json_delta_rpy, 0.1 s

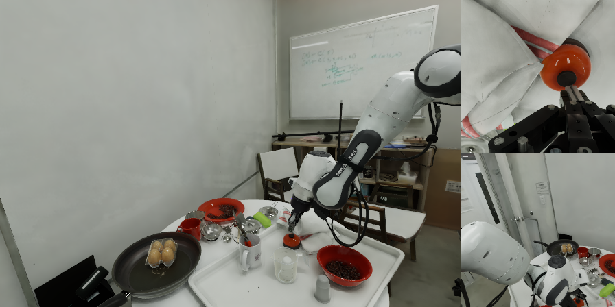R 671 -236 78, 29 -2 -96, 6 100 -1, 0. Camera 422 545 606, 53 -81 -24, -84 -54 -6

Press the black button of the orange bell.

{"arm": {"position": {"x": 0.2, "y": -0.2, "z": -0.4}, "grip": 0.01}}
